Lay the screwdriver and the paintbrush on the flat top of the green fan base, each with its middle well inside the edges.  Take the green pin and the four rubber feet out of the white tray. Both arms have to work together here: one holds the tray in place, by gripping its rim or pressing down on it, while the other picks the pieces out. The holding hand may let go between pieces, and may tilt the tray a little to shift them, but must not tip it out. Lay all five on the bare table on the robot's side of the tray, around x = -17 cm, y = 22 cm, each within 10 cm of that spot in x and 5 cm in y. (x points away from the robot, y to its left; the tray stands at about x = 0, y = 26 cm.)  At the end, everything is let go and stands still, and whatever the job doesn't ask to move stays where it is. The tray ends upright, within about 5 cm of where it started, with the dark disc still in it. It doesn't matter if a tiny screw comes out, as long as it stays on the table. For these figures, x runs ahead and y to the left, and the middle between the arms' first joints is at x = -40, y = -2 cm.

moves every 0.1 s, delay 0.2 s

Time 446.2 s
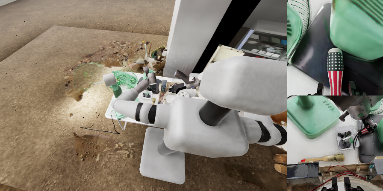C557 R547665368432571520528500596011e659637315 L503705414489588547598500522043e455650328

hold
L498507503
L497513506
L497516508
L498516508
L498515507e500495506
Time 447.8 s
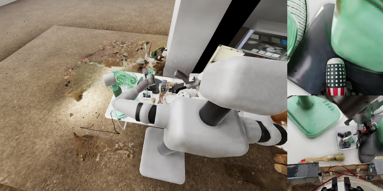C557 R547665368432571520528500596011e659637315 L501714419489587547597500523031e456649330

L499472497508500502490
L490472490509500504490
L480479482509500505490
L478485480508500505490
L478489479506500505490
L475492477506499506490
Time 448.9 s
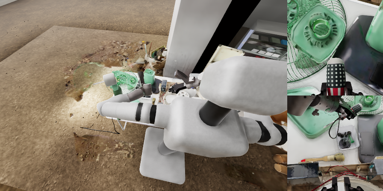C557 R547665368432571520528500596011e659637315 L483700403474572565596510528031e439638316

L473506473499494505490
L474506474499494505490
L475507475499495504490
L477506478499495504490
L481505481499496503490
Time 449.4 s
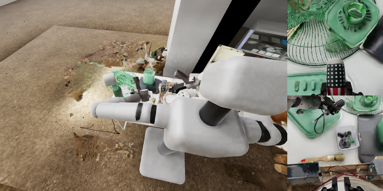C557 R547665368432571520528500596011e659637315 L469703390462569561591517537031e433630310

L485504485499496503490
L489503489499497503490
L492504493500497503490
L495505496
L496506497
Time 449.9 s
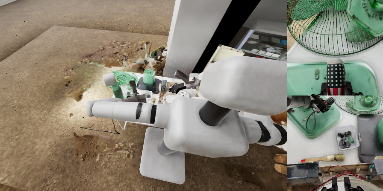C557 R547665368432571520528500596011e659637315 L461705382457569558589521542031e431624309

L496505498
L496505499e501498505
L496505499e501499505
L496504499
L497502500
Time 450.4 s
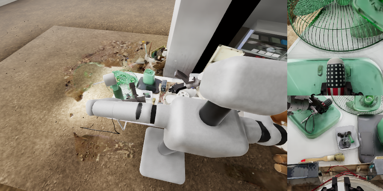C557 R547665368432571520528500596011e659637315 L459709380455568557587522543031e431624310

hold
hold
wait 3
L499502500
L499504499
L499505498
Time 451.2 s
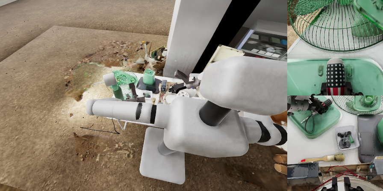C557 R547665368432571520528500596011e659637315 L459710380454568558587522543031e431624311

L500506498
L500507498
L500500500
L500500500500500500490
hold
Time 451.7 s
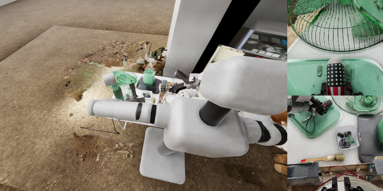C557 R547665368432571520528500596011e659637315 L459711381454567558587522544031e431625311

hold
L500501499500500500514
L500501499500500500510
L500500500500500500508
L500500500
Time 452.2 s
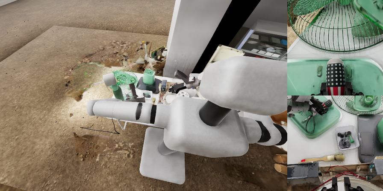C557 R547665368432571520528500596011e659637315 L459711381454567559587522544036e431624311

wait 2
L505483500497505496500
L510466501494510492500
L521468503496512491500
L533484501497513491500
L530495498496509493500
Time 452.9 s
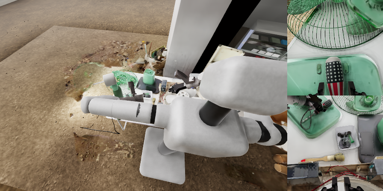C557 R547665368432571520528500596011e659637315 L460706379462573557591519537040e429616310

L529496499496509493500
L536497499496511491500
L530497498497509492500
L531498498497509492500
L536499497496511492500
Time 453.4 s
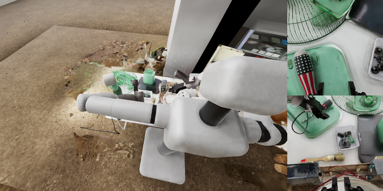C557 R547665368432571520528500596011e659637315 L475704378483582555598508518040e428609309

L532497498497509493500
L533497497496509492500
L537499496495511491500
L532498498497509492500
L530501497497508492500
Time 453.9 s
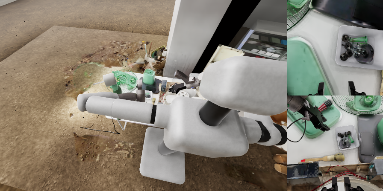C557 R547665368432571520528500596011e659637315 L492704374505588548600494500040e428609309

L532504495496509492500
L530505495496509493500
L524506496497507494500
L519506496498506495500
L515505496499505496500
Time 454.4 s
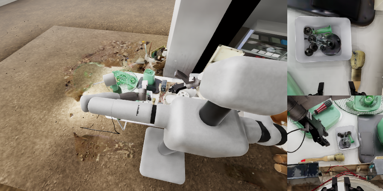C557 R547665368432571520528500596011e659637315 L507707371523589538597481486040e429614311

L512505496499503497500
L510504496499503497500
L510503497499503497500
L508503498499502498500
L508503498499502498500
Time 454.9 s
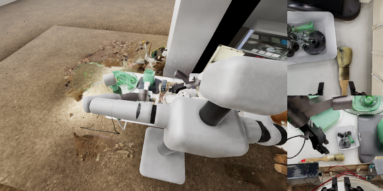C557 R547665368432571520528500596011e659637315 L513710369531589534595475481040e429617311

L508502498499503498500
L507502498
L505500500
L503499500
L502498501
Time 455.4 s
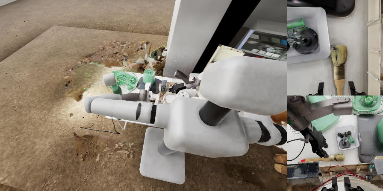C557 R547665368432571520528500596011e659637315 L515712368534589531594472478040e430619312

L502498501
L502498501
L502498501
L502498501
L502498501
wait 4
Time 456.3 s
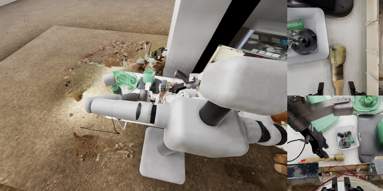C557 R547665368432571520528500596011e659637315 L516712368534589532594472478040e430620312

L501502501
L503505501500501500500
L502506501
L502506501499501500500
L502507502
L501506502
L501506501500501501500
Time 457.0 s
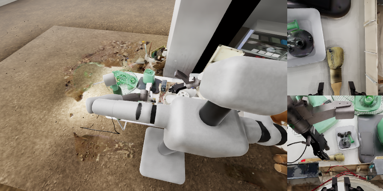C557 R547665368432571520528500596011e659637315 L518713368535589531593472476040e431622313

L502506501
L502506501
L501506502499501500500
L501507502
L501506502
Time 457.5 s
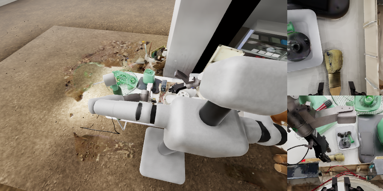C557 R547665368432571520528500596011e659637315 L519716369535589530593472475040e432625313

L500505500
L499505500
L499505500
L499505499
L498506499
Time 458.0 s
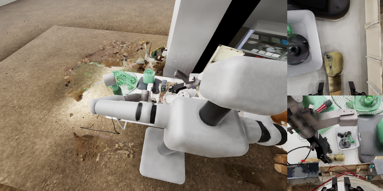C557 R547665368432571520528500596011e659637315 L520717370535589530592472474040e433627314

L498506499
L498506499
L499506499
L499506498
L500500500
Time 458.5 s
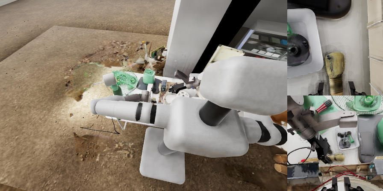C557 R547665368432571520528500596011e659637315 L520719370535589530592472474040e433628314

L500500500500500500500
hold
hold
L499501499500500500470
L499501499500500500470
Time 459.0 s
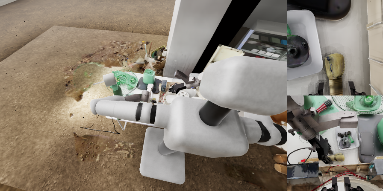C557 R547665368432571520528500596011e659637315 L520719371535588530592472474040e434628314

L499501499500500500480
L499501499500500500495
hold
hold
hold
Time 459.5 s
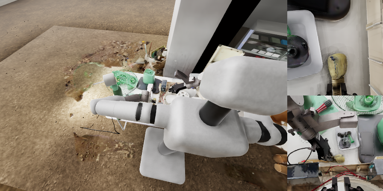C557 R547665368432571520528500596011e659637315 L520719371536588531592472474013e433628314

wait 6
L500500499499500500519
L500499499499500500519
L500500501498500506524
L500499504497500510514
L502498505497501511507
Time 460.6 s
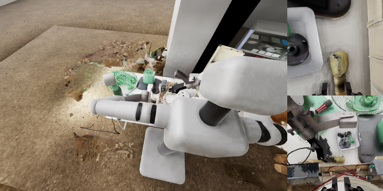C557 R547665368432571520528500596011e659637315 L520720370534589529593473474031e434629314

L502499506497501511500
L502499506499500506500
L502499506
L500498504
L500498503
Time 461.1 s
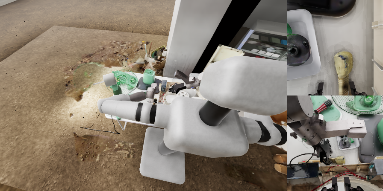C557 R547665368432571520528500596011e659637315 L520720370520595524596487474041e439636319

L500498503
L501498503
L501499503
L501499502
hold
hold
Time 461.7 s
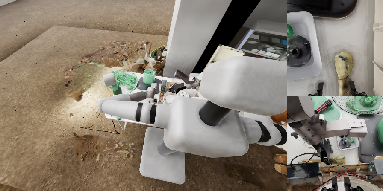C557 R547665368432571520528500596011e659637315 L520720371519595525596487474041e439637320

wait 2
L500499500500500500510
L500499500500500500510
L500499500500500500506
hold
L500501500
L500502500
L500503500
L500503499
L500504499
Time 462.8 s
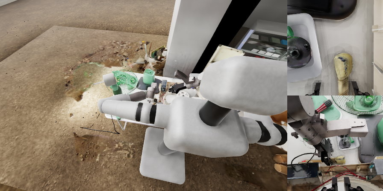C557 R547665368432571520528500596011e659637315 L520719371519595525596487475050e439637320

L500504498
L500504498
L500504498
L500505499
L500505499
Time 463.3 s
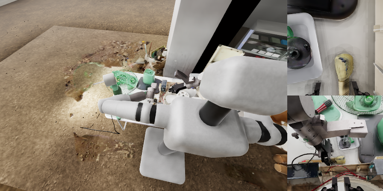C557 R547665368432571520528500596011e659637315 L520720372519595525596487475050e440637320

L500500500
L500500500500500500500
hold
hold
hold
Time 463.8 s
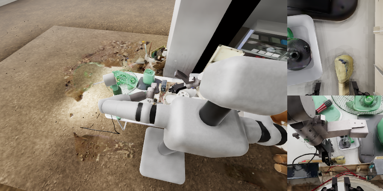C557 R547665368432571520528500596011e659637315 L520720372519595526596487474050e440637320

hold
L500501497500500501488
L499501496500500502488
L500501497501500502474
L500502498501500502481
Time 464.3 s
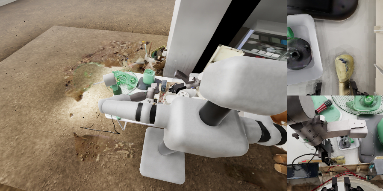C557 R547665368432571520528500596011e659637315 L520721372518595526596488474044e440637320

L500502498500500501467
L500502499500500500476
L500502499500500500478
L500502499499500500478
L499502499499500501478
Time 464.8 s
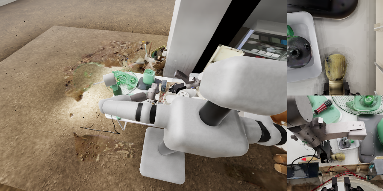C557 R547665368432571520528500596011e659637315 L520721371517595527596490474023e440638320

L499502499
L500502499
L499502499
L499502499
L499502498
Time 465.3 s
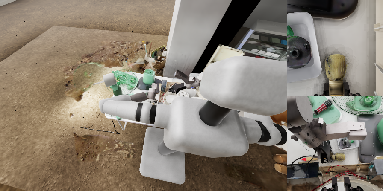C557 R547665368432571520528500596011e659637315 L520721371516595527596491474022e440637319

L499502498
L499502499
L496496491498500493490
L494490483497500487490
L487478488498499491490
Re504491503 L488469496499499494490
Re505489503 L480473503501494501490
R502500502 L469481504502488507490
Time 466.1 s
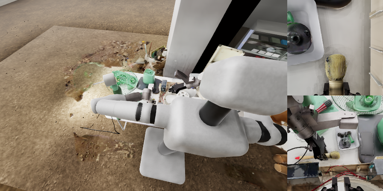C557 R547665368432570519528501596011e659637315 L518715366529593523594476476022e433627315

L467487502502486509490
L466492501502485510490
L466495502502485510490
Re504488503 L466495504502485509490
Re505487504 L479496503501492505490
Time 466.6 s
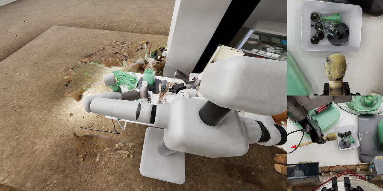C557 R547665368432571519528500596011e660635316 L502708367511595530599489497023e430617312

L480498506501492504490
L471499510502488505490
L472500511502489505490
L472501512501490503490
Re503489503 L469501515501489502490
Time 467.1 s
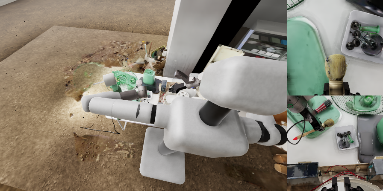C557 R547665368432571520528500596011e661632317 L488707370495594534599499517023e429615311

Re504488503 L465501518502488503490
L469505518501489503490
L472508517501490502490
R490511505500507500500 L483510512501494501490
R482522510500514500500 L493512506
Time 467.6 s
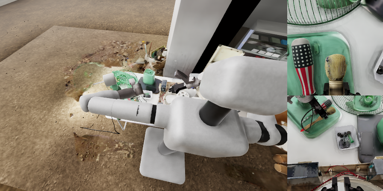C557 R547665368432571520528500596011e661630317 L473709377485593533594503535023e429613311

R481521501498510501500 L499510502
R481521502498510501500e482518503 L499505500
R479524509499513501500e476521504
R479524504499511500500
R478524503498508500500 L499501500500500500514
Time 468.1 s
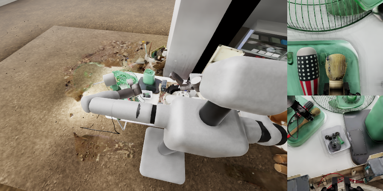C557 R541673374438571535548499588011e653640318 L470713380483593533592503538022e429616312

R477526506497506500500e476510508 L499501500500500500508
R476529509497506500500e475506510 L500500500500500501506
R485520506499504499500
R484519506498501499500 L503490502500502499500
R480524510498499499500 L504479504500504498500
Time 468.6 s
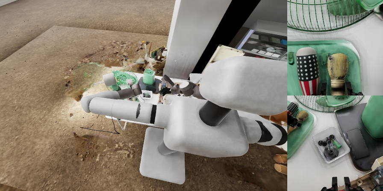C557 R531685379444572541560501580011e641648321 L470713380482593533592504538030e429615311

R477528512497498498500 L504473506501506499500
R485518508 L503481504501504500500
R485517509499499499500 L511491509500506499469
R481523511499498499500 L519496514499510497469
R479528511498498498500 L523496519500512497482
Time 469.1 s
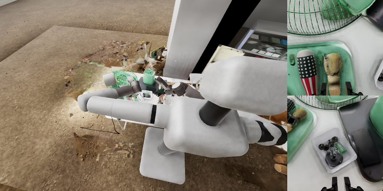C557 R522696383445574538559503581011e631648325 L472706381487593533595502532024e429611311

R485524508 L525498522500513497500
R491520505 L530500523500514496500
R496515502 L523500519501510497500
R498508500 L523501518500510497500
R499502499 L525503519499512497500
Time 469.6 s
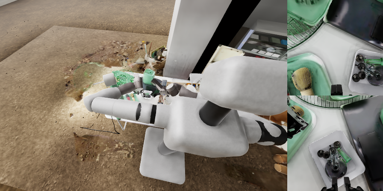C557 R515707387445576535557503582011e623648327 L484706389500594533599497510000e431619315

L524502519500510497500
L519504514500508497500
L516507509500506498500
L512507507500505499500
L511506505500504499500
